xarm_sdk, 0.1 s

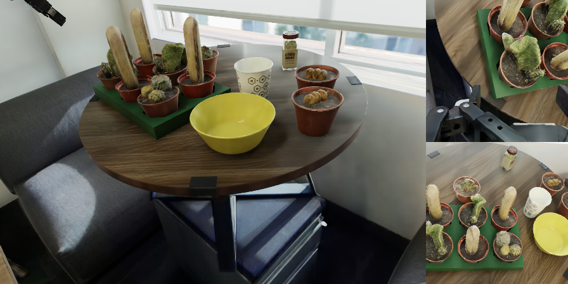R 505 301 215, 50 -34 -80, -27 -94 23, 88. Camera 229 -578 379, 52 62 -59, 71 -70 -11
arm.set_servo_cartesian([504.6, 301.4, 214.7, 164.1, -33.9, -7.0])
arm.set_gripper_position(847)

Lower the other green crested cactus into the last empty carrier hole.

finish()
